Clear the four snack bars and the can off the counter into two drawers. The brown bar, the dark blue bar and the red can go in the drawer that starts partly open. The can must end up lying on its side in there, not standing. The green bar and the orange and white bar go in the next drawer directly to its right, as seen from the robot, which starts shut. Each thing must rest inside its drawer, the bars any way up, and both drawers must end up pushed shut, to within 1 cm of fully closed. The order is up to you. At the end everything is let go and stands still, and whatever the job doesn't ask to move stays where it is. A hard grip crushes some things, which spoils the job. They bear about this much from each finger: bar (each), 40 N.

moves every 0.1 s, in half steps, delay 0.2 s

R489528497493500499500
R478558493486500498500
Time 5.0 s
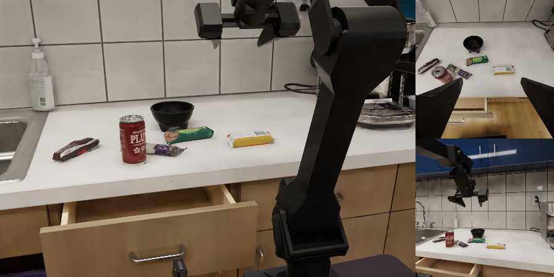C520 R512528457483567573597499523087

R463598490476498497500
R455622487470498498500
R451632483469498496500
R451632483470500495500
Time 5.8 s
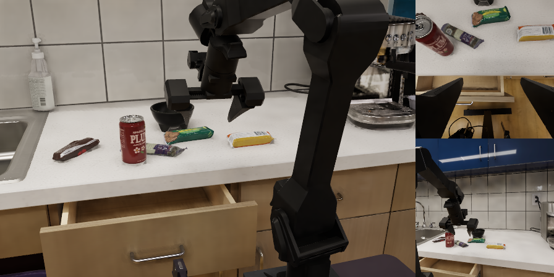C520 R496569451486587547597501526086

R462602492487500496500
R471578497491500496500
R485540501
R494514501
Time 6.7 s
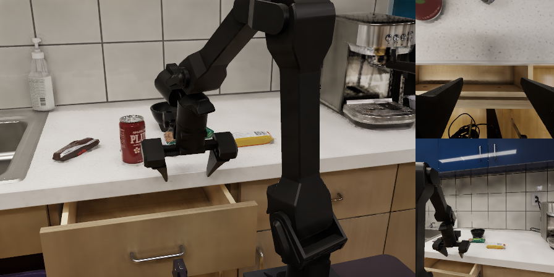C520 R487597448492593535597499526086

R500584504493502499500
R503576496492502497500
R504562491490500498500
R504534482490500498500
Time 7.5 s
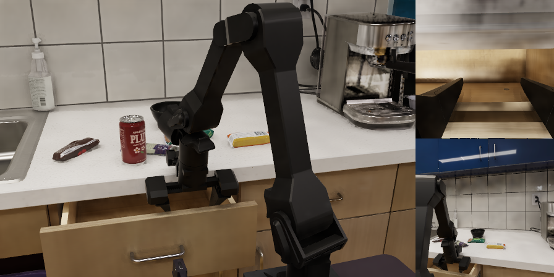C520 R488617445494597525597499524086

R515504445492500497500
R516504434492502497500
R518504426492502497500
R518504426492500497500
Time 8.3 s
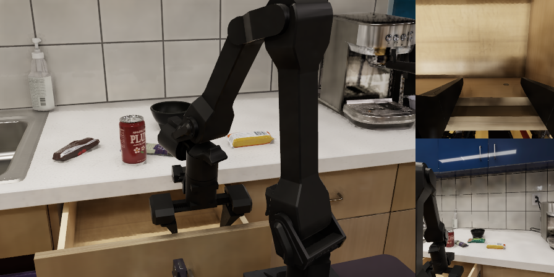C520 R494617423497598517597499524086

R503502492
hold
hold
R488484515510498506500
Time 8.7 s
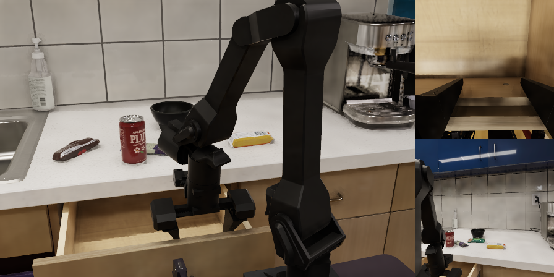C520 R495617419497599517597499524086

R474468533524494512500
R454442559546488519500
R440424576562484525500
R434414583569482525500
R434414581570484523500
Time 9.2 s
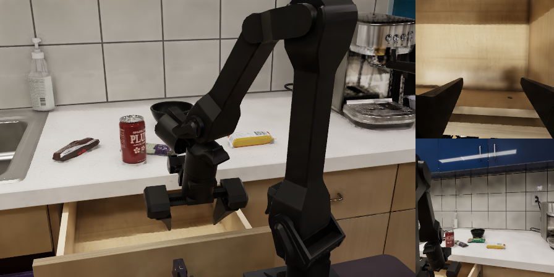C520 R488609427486592537595503530086

R442422575565488521500
R448430565559488519500
R456440559550492519500
R458448555546494519500
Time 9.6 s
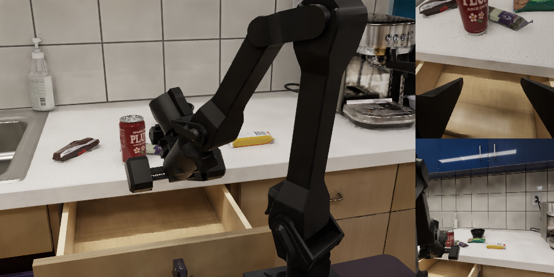C520 R475594443467563571591501541086

R461454551542494521500
R462456549540494522500
R468464539533494517500
R477472530525496514500
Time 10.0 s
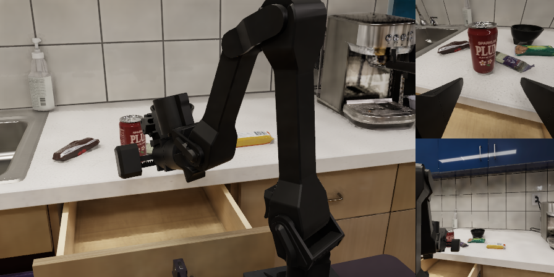C520 R467584454457533584589500546086

R488486515513498507500
R496494506
hold
hold
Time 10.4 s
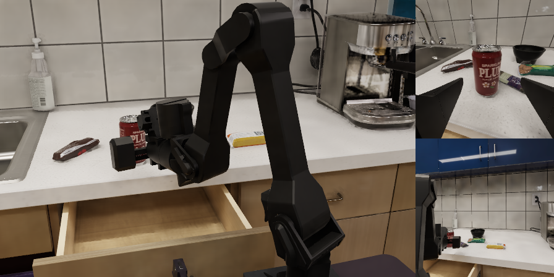C520 R463579459453517587588500548086

hold
R489502514
R481506528
R476508537502500499500
R474510540504500500500
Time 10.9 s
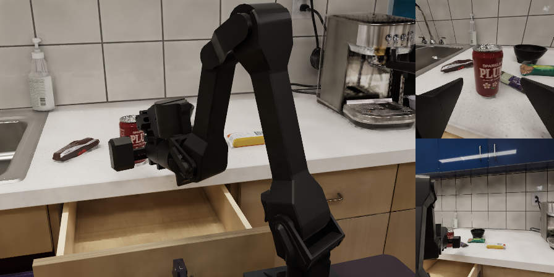C520 R461580461452517586588500548086

R474510540
R475508540
R481506528500498500492
R486506521502498499492
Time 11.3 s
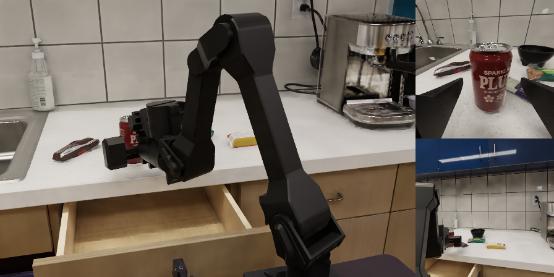C520 R456582469452515587588499548086

R493502508502500499483
R497500504500500500483
R500500500500500500483
R500498500501500502483
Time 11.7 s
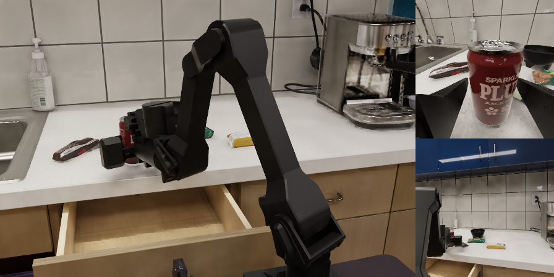C520 R454583472452515586587498549064

R503500501500500500492
R500500500500500500483
R500500500500500500483
R500500500500500500492
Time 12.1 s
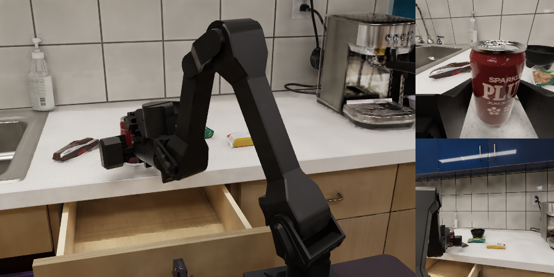C520 R454583472451515586587498549054

R500498500500500500492
R495488487497496499492
R492472475495490498490
R487458453481482503490
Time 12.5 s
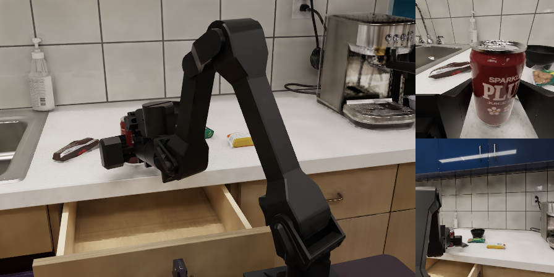C520 R454583472451516586587498549054

R481450436470476507490
R480464430451478514490
R480480430438482518490
R482496430427488515490
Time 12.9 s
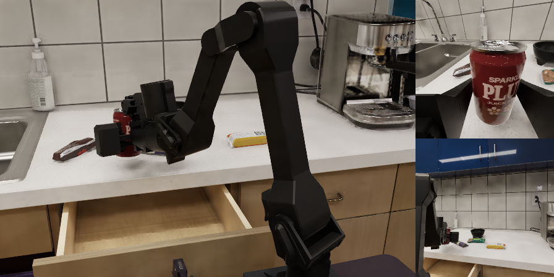C520 R451576462441528576580509559054

R483508428424490510490
R483522423426490495490
R484534421431490484490
R486544415440488470490
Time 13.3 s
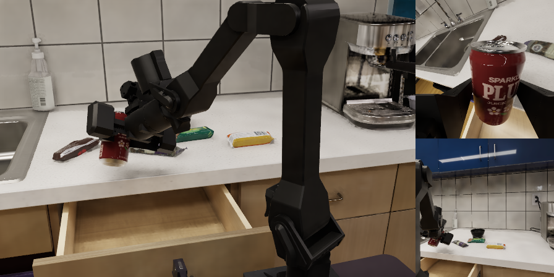C520 R448576447433555550574544550054

R489552413447486462490
R493550425461490464490
R494546440473494469490
R496526471487498484490
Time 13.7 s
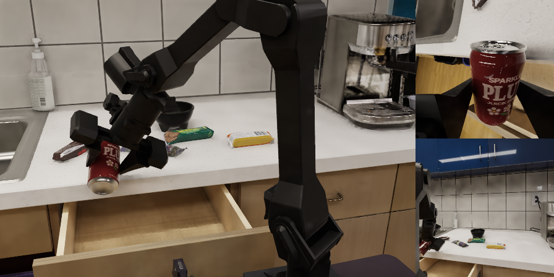C520 R445585430446582517581546537053

R497506490497498495490
R498496501
R499496503
hold
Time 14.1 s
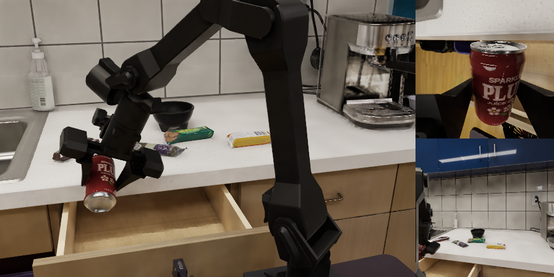C520 R445590424455589509585540535053

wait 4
R497522486493498499490
R494544476487498497490
R490588476486506494490
R486616487488516490490
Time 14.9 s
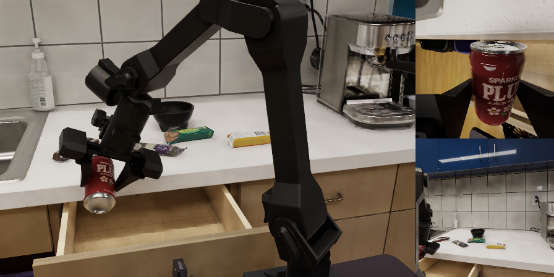C520 R445592423455589507585540535053

R488628490495518491490
R492628488499516494490
R498600483483502497490
R506574477465488498490
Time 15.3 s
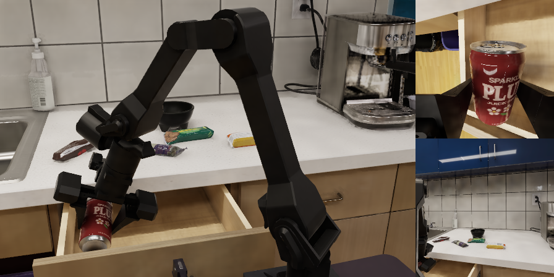C520 R442614420460591506589538525053

R505544479468486498490
R505528484477490498490
R500512491488494499520
R503508496496498500520
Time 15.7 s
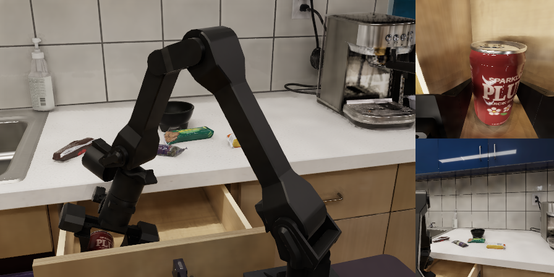C520 R443627416461591488589541522053

R502504499500500500514
R504504498
R504504498
R504502498
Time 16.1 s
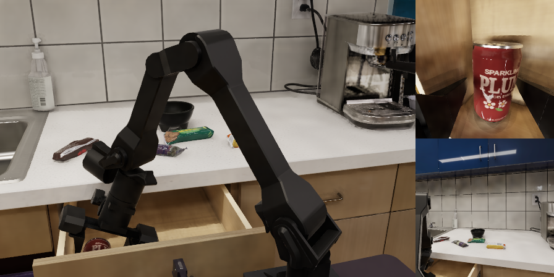C520 R443628415461591484588542523072

R503502496
hold
hold
hold
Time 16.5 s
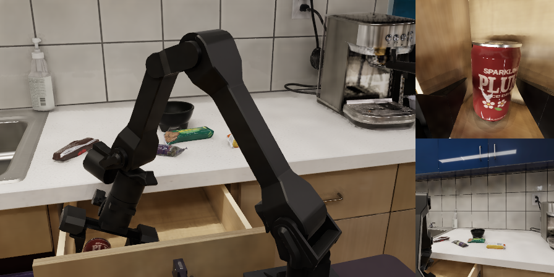C520 R443628415461591484588542522072

hold
R509488500503502496500
R520476499505504493500
R530450502505504488500
R538434503504504487500
R534412519501510488500
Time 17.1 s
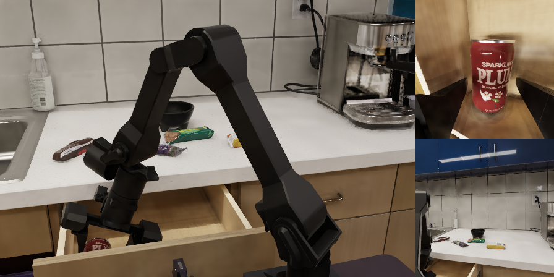C520 R446625415464592487590538522072

R534404532498516487500
R528396560504506494500
R526398577507492496500
R523404594517466503500
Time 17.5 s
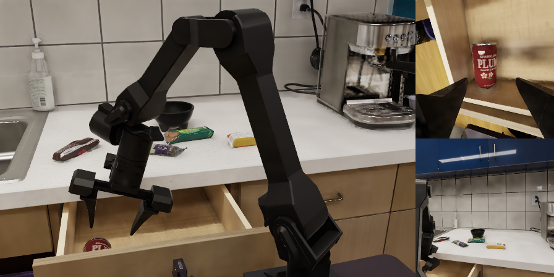C520 R452607420471595489594530515072

R522412601523446506500
R523436612528436506496
R524450618530434507500
R525464624536432504495
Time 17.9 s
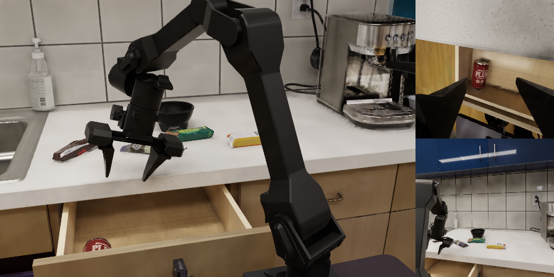C520 R457589439471596493586529543071

R526472626538430503500
R526478621539432502500
R529482618540434500500
R523486594533448499500
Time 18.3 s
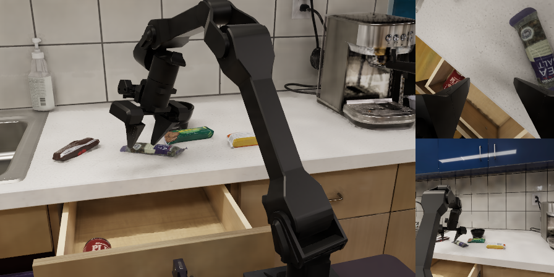C520 R462583464469595501554517582065

R518488570526462498500
R508494534513482500500
R504498512504494500500
hold
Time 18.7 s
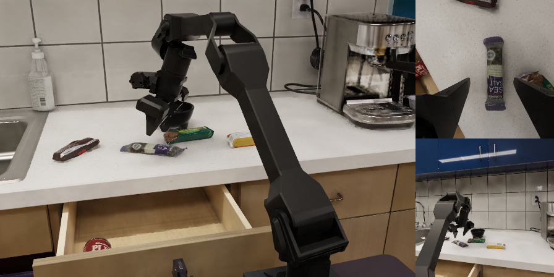C520 R466581481467594509524499597065

hold
hold
hold
R499522507500500500495
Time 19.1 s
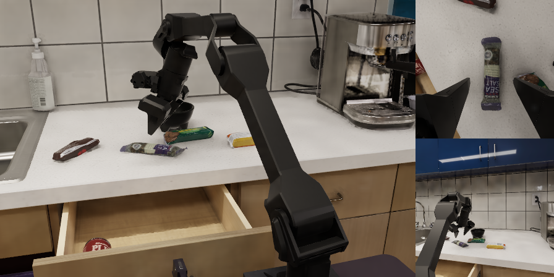C520 R467581481466594510523498597065

R499546512497502499495
R498562510496502497495
R497562508
R498544505
R498526501
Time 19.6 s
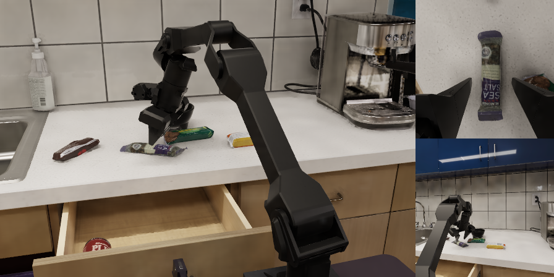C520 R466589483467594509523499597058

R500514500500500500494
R501512502500502500494
R500506500500500500488
R499504498500500500488
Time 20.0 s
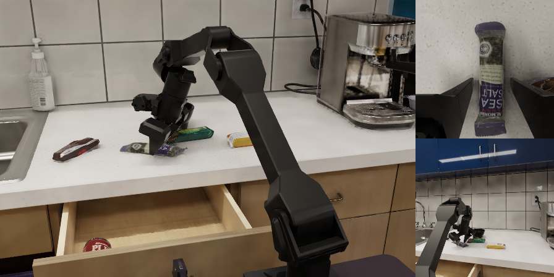C520 R466595483467594509524499597051

R499502498500500500494
R499502498500500500488
R500500500500500500494
R502502499497500499488
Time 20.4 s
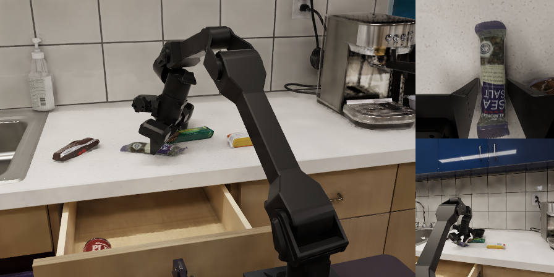C520 R466595483467594509524499597038

R500502500500500500488
R500500500500500500494
R500500500500500500488
R498500501500500500494
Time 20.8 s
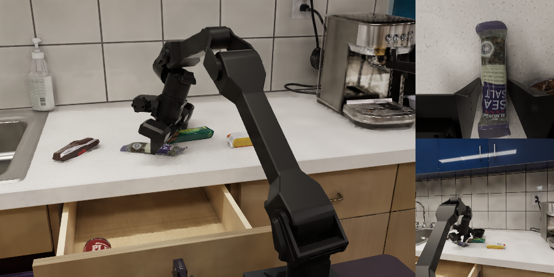C520 R466595483467594509524499597034

R500500500500500500494
R500500500500500500494
R505484484497500499504
R510470468492500497500
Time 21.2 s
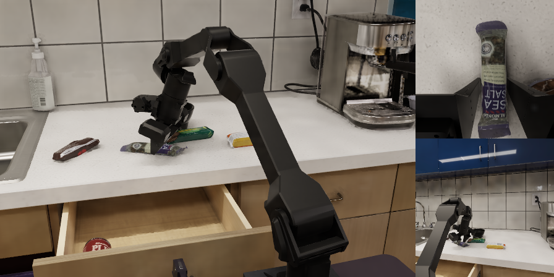C520 R466595483467594509524499597034

R522448433487508493500
R530434404484514490500
R539450379485542483500
R545472369488566477500
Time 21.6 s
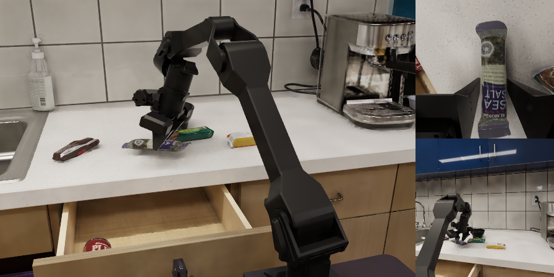C520 R469588474471596503527505596034

R549494363497578477500
R552498364505576479500
R550512373512574487500
R549522381516574492500
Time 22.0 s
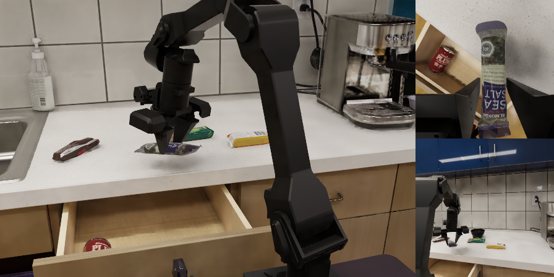C520 R478582448488599507566502575034

R538536411509560495500
R527544439502546499500
R513530473498524501500
R504510491499508503500
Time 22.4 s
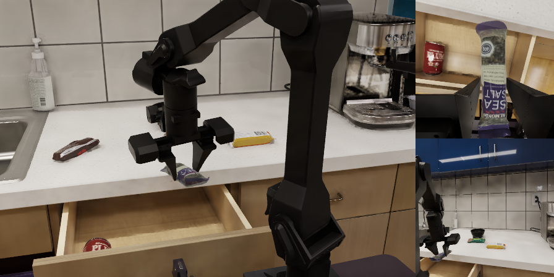C520 R487587427502599517592492538034

hold
hold
hold
hold
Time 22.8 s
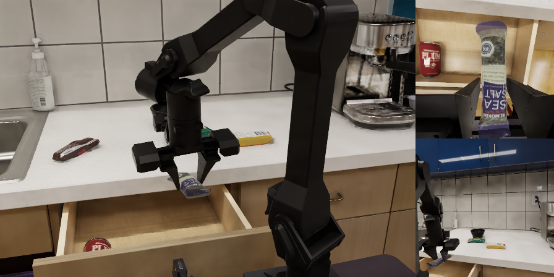C520 R488590424502599516595493531034

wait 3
R501526497490504498500
R501550497481508498500
R498574505478510500500
R495582516478510500500
R490576537496504505500
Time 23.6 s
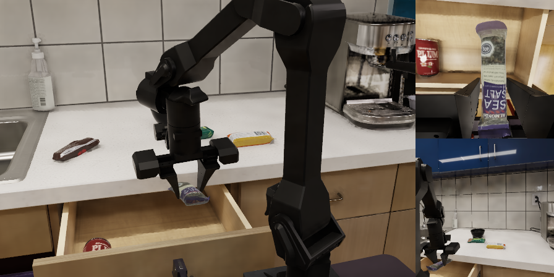C520 R488596424503600508596495529034

R485566555514502506500
R487554549529500508500
R493548535535500507500
R495548516535500507500
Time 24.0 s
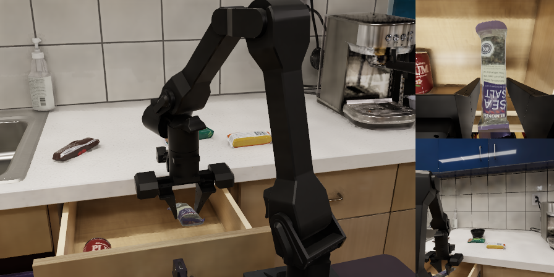C520 R486611432500600509596498526034

R497550508535500507500
R501562502521500505500
R504574500509500504500
R504562495
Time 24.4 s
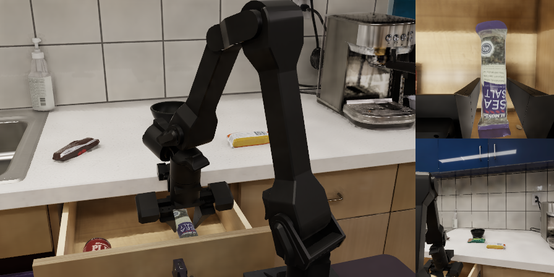C520 R485621435495595532596496526034

R506548486499498503500
R503524489498500501517
R501510497498500501517
R500502500500500500511
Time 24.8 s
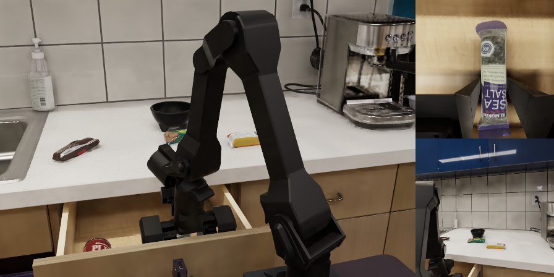C520 R486632433493594533596498526037

hold
hold
hold
hold
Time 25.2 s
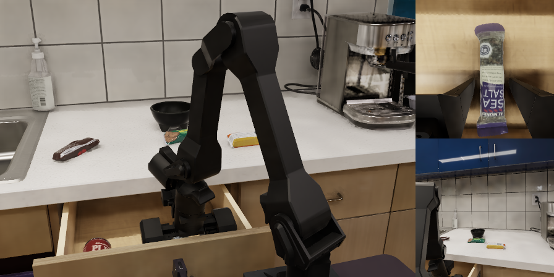C520 R486633433493594533596498526051

R498484505
R496466506
R494442510
R491426513
R487396509
R484372504
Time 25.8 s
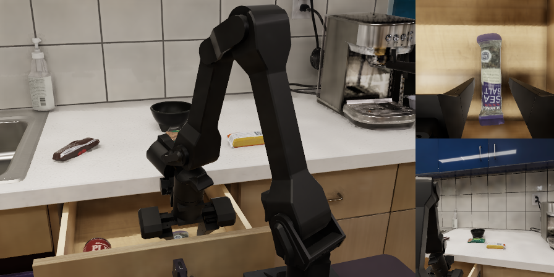C520 R486625435493594533596498526051

R479368499502496504495
R478376500501494506495
R464402514504488507488
R452424525508484507493
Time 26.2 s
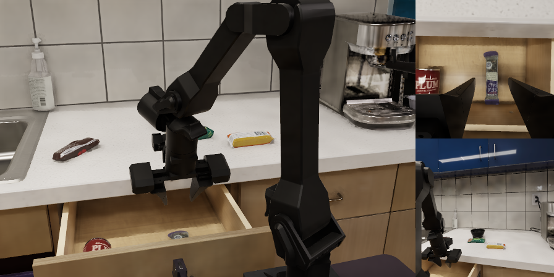C520 R482601436492594533596499528046

R423446548514478511488
R403458565518474513492
R386468572521470514488
R382470572521470514490
